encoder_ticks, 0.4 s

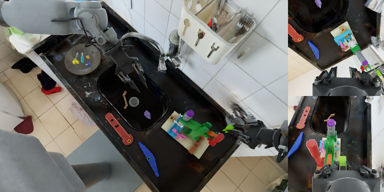R joints 55 50 -110 48 63 14 -86, 595 -296 437, -4 47 -88, 99 15 3, 17. L joints -40 -34 69 -101 136 -3 -57, 458 30 480, 3 -73 -68, 88 -31 37, 33. Camera 293 -157 1080, 23 25 -94, 73 -68 0
2670,2619,794,2597,2770,2202,1069,17,1594,1657,2838,897,3598,2017,1405,33

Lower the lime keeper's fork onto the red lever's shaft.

2688,2616,766,2614,2804,2178,1065,0,1594,1657,2838,897,3598,2017,1405,34
